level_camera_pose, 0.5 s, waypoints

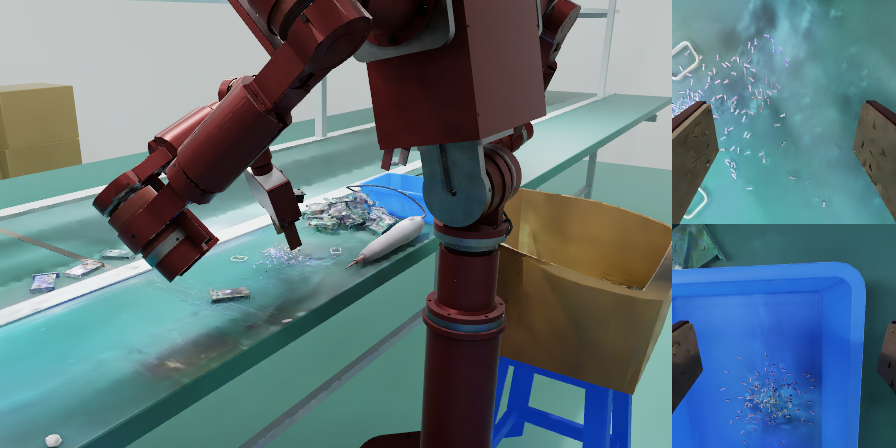R 148 334 1542, -18 98 10, 58 3 81, 74. L -90 369 1086, 25 92 30, 44 17 -88, 56. Camera 440, 0 31 95, 100 0 0
R537583636482598510558503581074 L478592521525592530544517412056

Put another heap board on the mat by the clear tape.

R537583636481598510558503581074 L510593557534574558568523430055
